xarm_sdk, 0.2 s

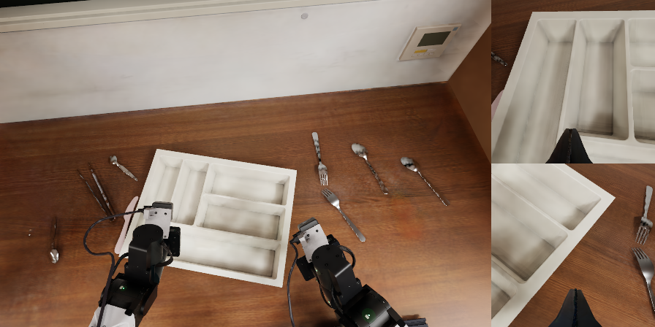R 235 -169 143, 79 13 -60, 32 -92 21, 0. L 313 173 137, 80 -5 -60, -15 -98 -11, 0. Camera 59 -16 917, 45 -3 -89, -10 -99 -2
right.set_servo_cartesian([234.8, -168.5, 143.0, 160.7, -50.2, 33.9])
right.set_gripper_position(0)
left.set_servo_cartesian([313.0, 172.9, 136.7, -170.1, -52.2, -16.3])
left.set_gripper_position(0)

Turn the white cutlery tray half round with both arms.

right.set_servo_cartesian([237.5, -147.2, 146.8, 165.2, -43.1, 32.1])
left.set_servo_cartesian([348.1, 143.4, 146.9, -172.7, -45.0, -16.8])
